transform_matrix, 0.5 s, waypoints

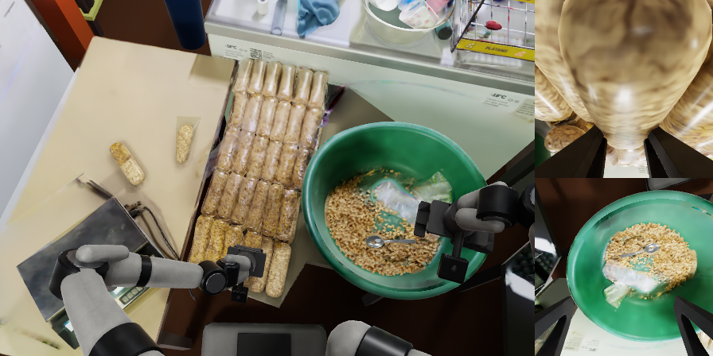R 296 -373 396, -2 -8 -100, 28 96 -8, 89. L 336 35 58, 49 -8 -87, 18 98 1, 30. Camera 58 -38 1216, 40 2 -92, 3 -100 -2
right matrix: -0.960 0.278 -0.024 0.296 0.279 0.957 -0.077 -0.373 0.001 -0.081 -0.997 0.396; gripper: 0.089
left matrix: -0.851 0.177 0.494 0.336 0.159 0.984 -0.078 0.035 -0.500 0.012 -0.866 0.058; gripper: 0.030

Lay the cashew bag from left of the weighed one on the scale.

right matrix: -0.960 0.278 -0.023 0.296 0.279 0.957 -0.077 -0.373 0.001 -0.080 -0.997 0.396
left matrix: -0.854 0.178 0.489 0.336 0.157 0.984 -0.084 0.045 -0.496 0.005 -0.868 0.113; gripper: 0.018
